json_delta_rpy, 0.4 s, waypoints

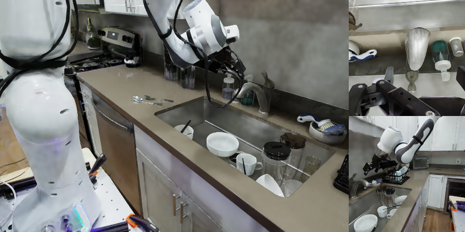R 695 66 246, 64 -5 -77, 7 100 0, 87. Camera -27 -498 526, 52 71 -47, 80 -60 -2

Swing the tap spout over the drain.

{"done": true}
